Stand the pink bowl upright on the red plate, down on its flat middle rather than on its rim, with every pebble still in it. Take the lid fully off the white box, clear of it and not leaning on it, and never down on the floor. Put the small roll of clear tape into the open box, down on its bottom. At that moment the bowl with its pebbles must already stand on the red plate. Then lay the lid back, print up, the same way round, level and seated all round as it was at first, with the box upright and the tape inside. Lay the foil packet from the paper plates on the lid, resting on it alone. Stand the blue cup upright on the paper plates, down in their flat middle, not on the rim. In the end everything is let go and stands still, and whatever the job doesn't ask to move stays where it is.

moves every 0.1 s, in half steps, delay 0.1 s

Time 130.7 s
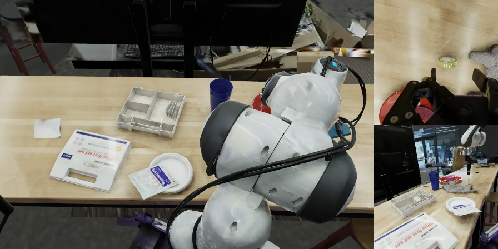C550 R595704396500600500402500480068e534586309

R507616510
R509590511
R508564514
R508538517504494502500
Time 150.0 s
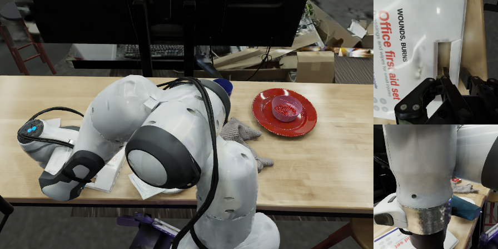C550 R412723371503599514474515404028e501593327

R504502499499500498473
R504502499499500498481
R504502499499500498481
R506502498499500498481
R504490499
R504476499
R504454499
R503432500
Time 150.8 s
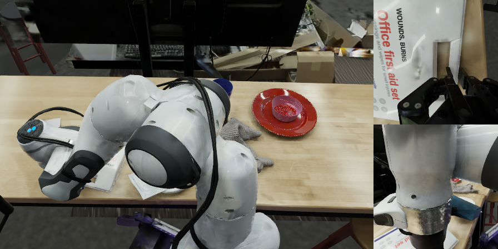C550 R412723371503599514474514404019e501593326

R503398500
R506370501
R508378501
R510396500506496501490
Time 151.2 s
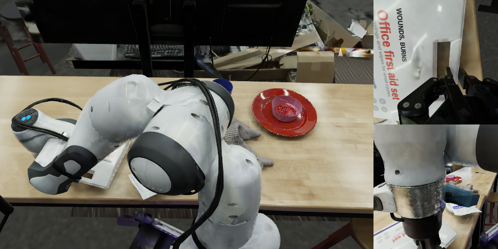C550 R411714372504599511473512404019e503591322

R512430496504496499490
R512456496
R510470497
R509476498
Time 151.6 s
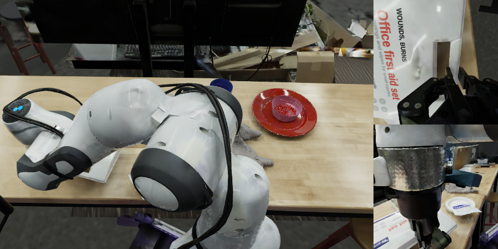C550 R411706372504599513473513405019e505589316

R509476498
R508476497
R506476498
R506482498
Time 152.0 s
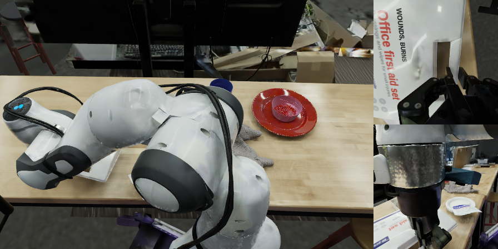C550 R412705371504599512474513404019e505589315

R504488499
R504498499
R504504499
R504508499
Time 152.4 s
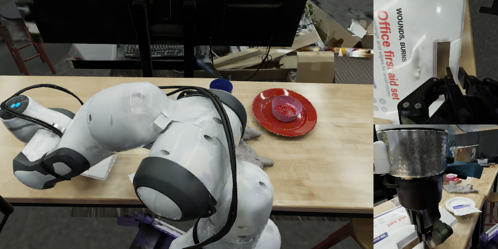C550 R412703371504599513475514404019e506588313

R502506499
hold
R496502501
R496500501
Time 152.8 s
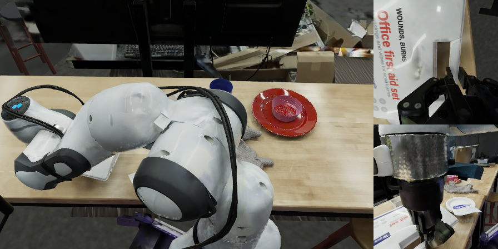C550 R413703371504599513474514404019e506588313

R496500501
R496500501
R496500501
R514500525501502502490
R534500547
R552500568504504502490
R565500579506504501490
R570500578506504501490
R567500574504504499490
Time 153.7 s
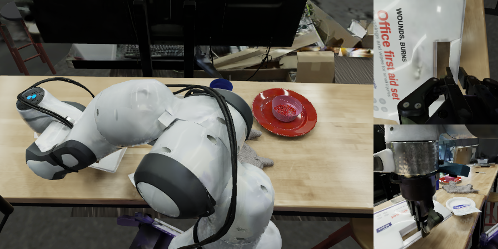C550 R420703380504599514473514405019e508588313

R566498573
R566498573504504499490
R566500573506504501490
R567500574506504501490
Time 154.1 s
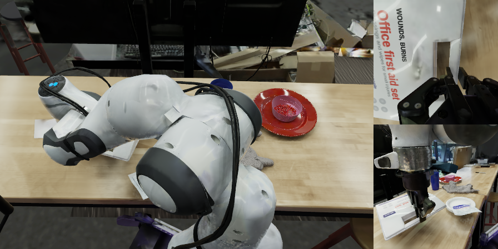C550 R429703392505599515470516406019e509587314

R567500574506502501490
R567500574506502498490
R567500577506502498490
R567502577506502498490
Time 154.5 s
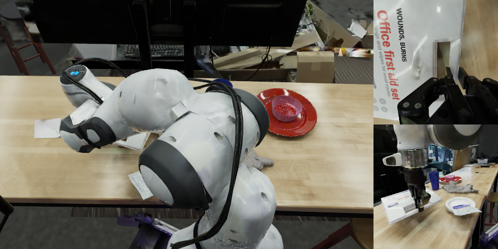C550 R439703403505599516468517407019e511587315

R565502579506502498490
R565504581506502498490
R562506584506502498490
R555510581
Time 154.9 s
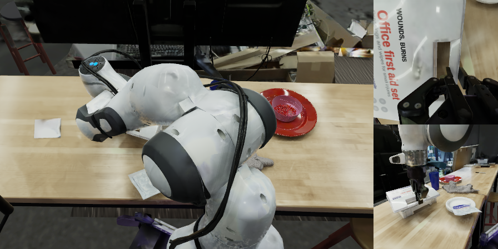C550 R450702413506598518465519408019e513587317

R537512565
R524520555
R517526548
R508536540
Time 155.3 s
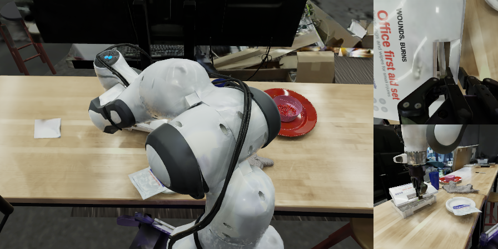C550 R458703420506598519464520409019e514588319

R502544532
R497540525
R493538520
R495534519
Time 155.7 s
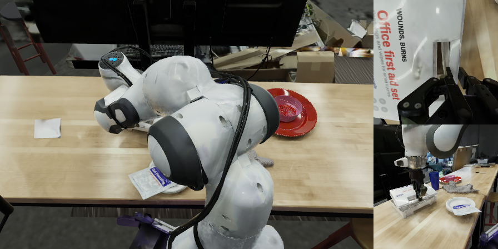C550 R459706423506598519466520408019e514589323

R495530519
R496530518
R495532516
R495534516
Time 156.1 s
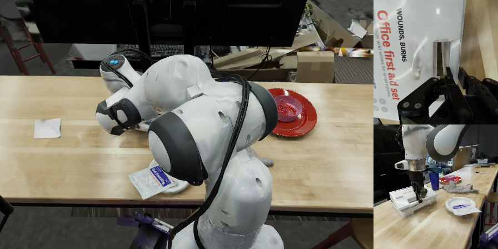C550 R459709423506598519467520408019e514589325

R494530515
R495526514
R495520514
R495516514
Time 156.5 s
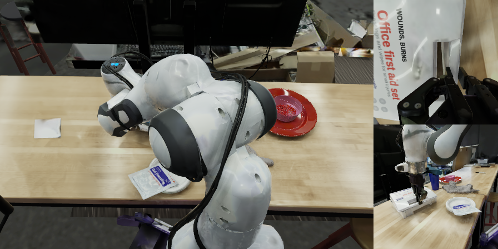C550 R459711423506598519467520408019e514590327

R495514514
R495514514
R496514511
R493510508
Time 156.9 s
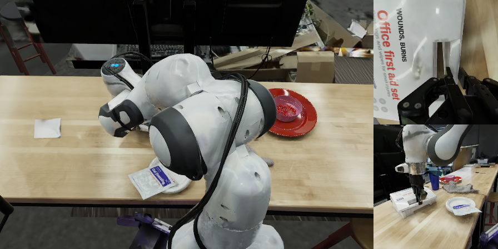C550 R459712424506598520466521408019e514590327

R494506505
R494502502
hold
hold
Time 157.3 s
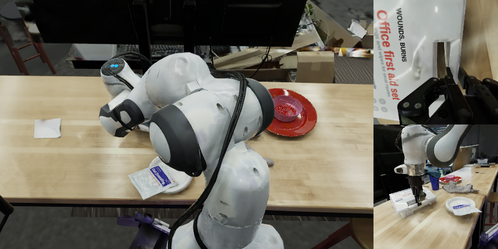C550 R458713425506598520465521408019e514591329

hold
hold
R502500496
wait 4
R502500496
R502500496502502499514
R502500496502502499510
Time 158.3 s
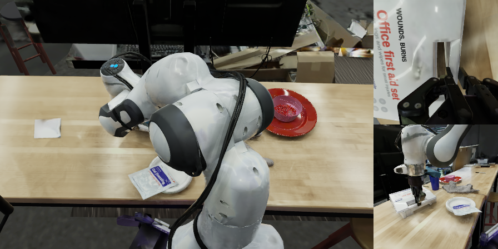C550 R458713425506598520466521408019e514591329

R502492496502502499510
R502484493
R503456480
R502426466500504497500
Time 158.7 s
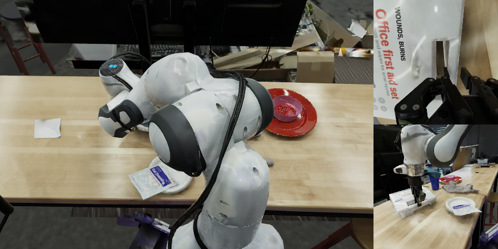C550 R457713425506598520465521409028e514591328

R504426436505512494506
R507438411510520490506
R512460390513526487505
R519478380515528486506
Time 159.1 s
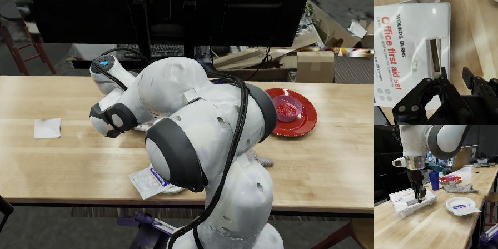C550 R456705419510597522460524412035e513588320

R526484382516530485506
R530484388516530485505
R533484392518530484505
R532482394518530484505
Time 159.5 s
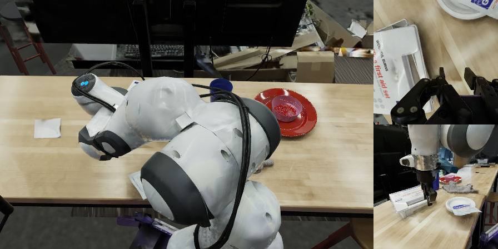C550 R455704402518595525450531419041e512586307

R531484396519530483500
R529484397519530483505
R529484397519530485505
R528484398519530485505
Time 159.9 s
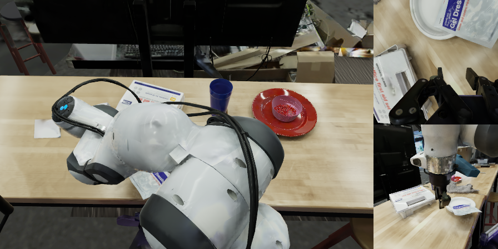C550 R456703387529591529441541430049e512586295

R526486397517530487500
R526486402516530488500
R523490425513522490500
R523492437511520491508
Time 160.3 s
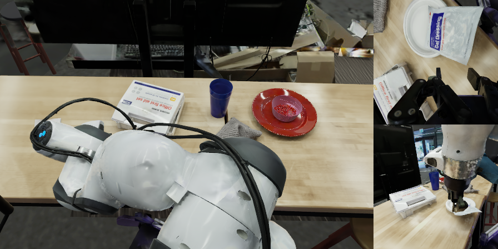C550 R457701373539587531435550442052e513587286

R523496445510520493508
R521500449507520492506
R519500453507518492500
R518500461505514494500
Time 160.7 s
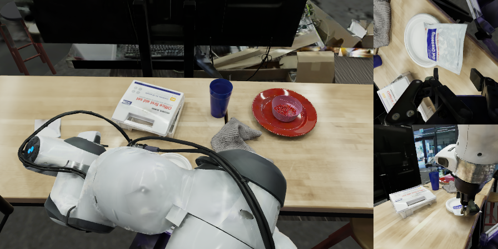C550 R459701366545584532433555451060e513588281

R517504472504510495500
R518508481502506499500
R521512484
R523516487
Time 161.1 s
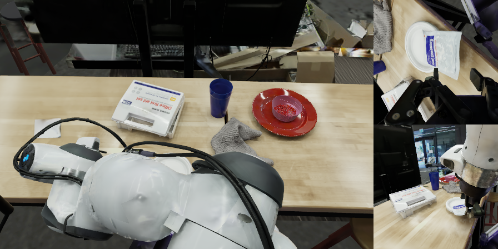C550 R460702363547582532432557454060e513588280

R521518489
R516514491
R510510493
R505506494
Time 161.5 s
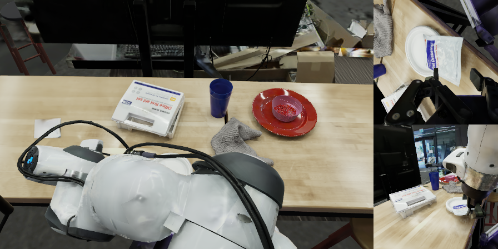C550 R462703362549582531432558455060e513588280

R504506495
R504504495
R503502498
hold
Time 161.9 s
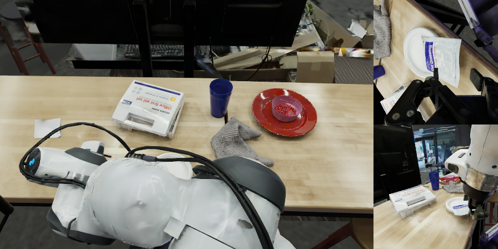C550 R462704361548582531431557455060e514588279

R502498503
R501498504
R501500504
hold
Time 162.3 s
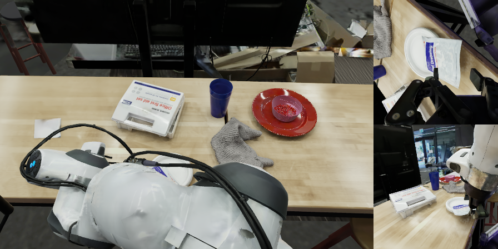C550 R463704361548582532431557456060e514589277

hold
hold
R496500498
R496500498
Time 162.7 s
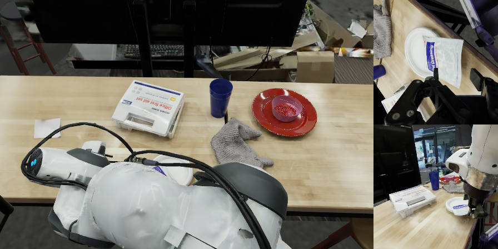C550 R463704361548582532431557455060e514589277

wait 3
R513524507
R531546517
R548568523
R548568523
R539558518
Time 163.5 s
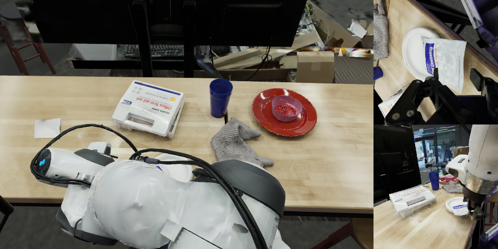C550 R466709363547583531431556455060e513589278

R524540512
R513526507
R506516505
R505512504
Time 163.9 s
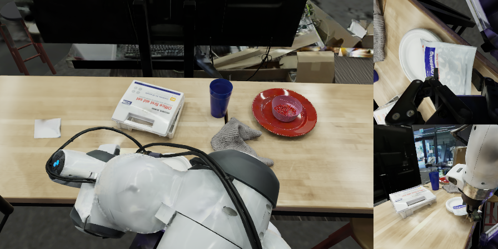C550 R470714365547583530431556453060e511588281

R508502507506500498500
R512494509506500498500
R516484511506500498492
R518472514506500498492
R524454515506500498485
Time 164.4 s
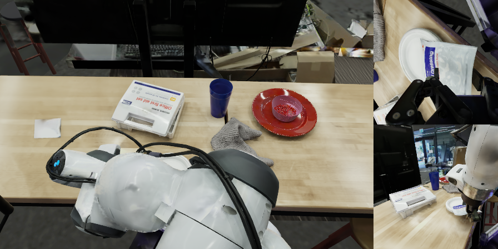C550 R470714365547583530431556454055e511588281

R527438515505500496491
R533430513503500498483
R537426509502500496491
R539428508502500496484
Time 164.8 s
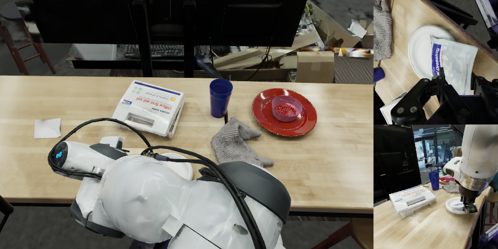C550 R473708369547583531431556454037e513589277

R540434510502502496492
R532452503502502496467
R525470496500502497475
R516482491500502497477
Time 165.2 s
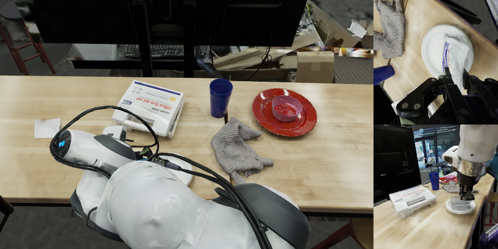C550 R476700372547582532431557455018e516590271

R513490487498502497487
R513492487
R513492487
R511492491
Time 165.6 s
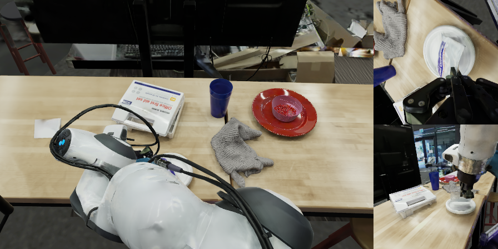C550 R477699371547582532431557455001e517591270

R506494495
R505462496
R502432499
R500402500
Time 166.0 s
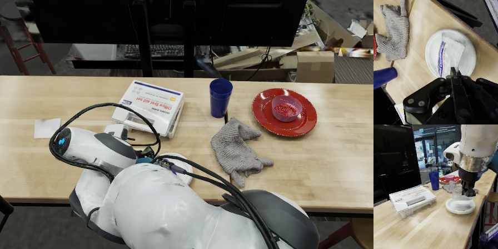C550 R478697370548582530432557455001e519591268

R495384504
R494412502
R495446504
R495480504
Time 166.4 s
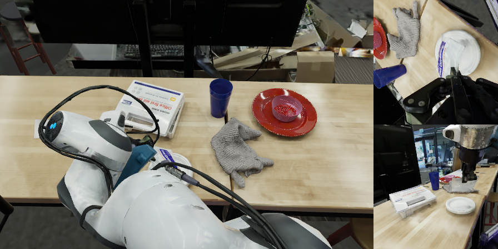C550 R478683370548582531432557455001e523594263

R498496504
R496500505
R496502505
R496502505
R496502505
R496502505
R496500505
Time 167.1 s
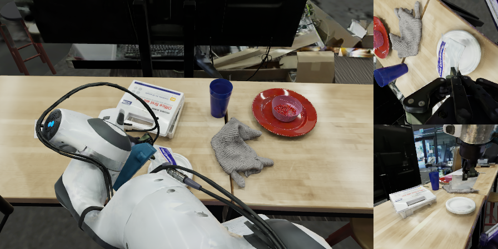C550 R478681369548582531432557455001e523594262

R496500505
R499500506
hold
hold
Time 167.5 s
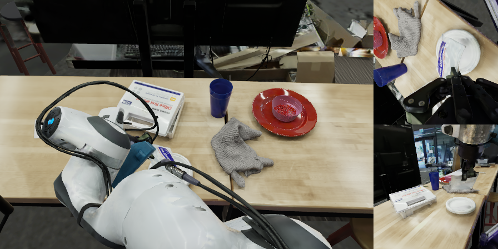C550 R478681370548582530431557455001e523594263

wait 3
R499496506503498498499e502500499
R494490525505494496499e495494514
R487484555508488494499e486482538
R477480591510484490499e476470571
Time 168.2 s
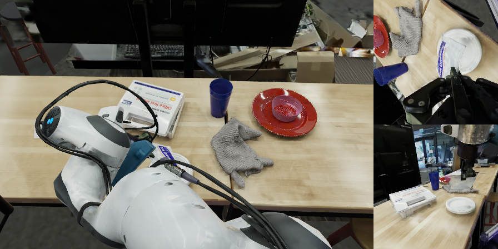C550 R478680372549581532433558454001e522593264

R465482628510478490499e466460607
R453488659510474490499e460456639
R444498684511472491499e459456667
R441510699510470493499e461464686
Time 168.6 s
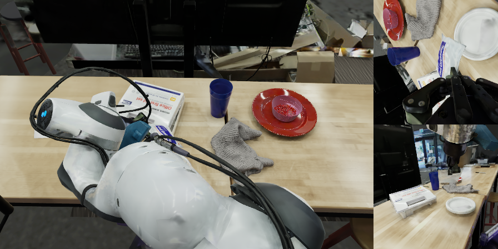C550 R476674388551574544444567452001e519589275

R440524705508470494499e463476695
R442538703508470497499e468490696
R447548694508472497499e475504688
R452556678506474498499e481516673
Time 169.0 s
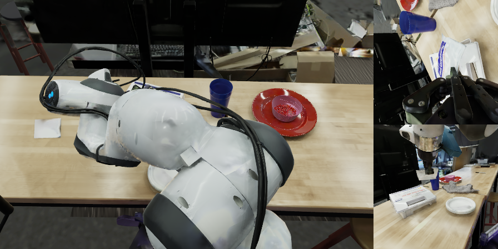C550 R471674417549567555457574448001e514586298

R457558651504476499499e485522648
R459554617506480501499e487524618
R460542579504484502499e489520581
R464528542504488505499e497514548
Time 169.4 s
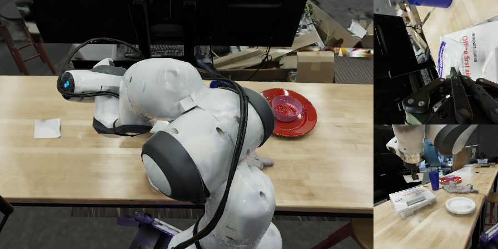C550 R469680440546564562465577447001e512588318

R468518517502492506499
R471512505500494507499
R474510499500494507499
R478510497502494506499
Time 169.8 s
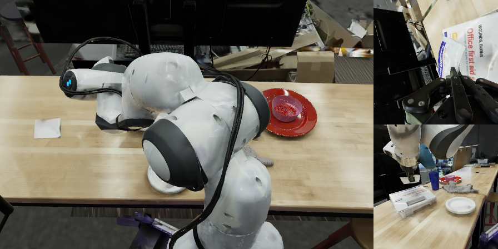C550 R468681444545564563466577446001e512589323

R479512496502494506499
R482512496501496504499
R491512494
R498508497
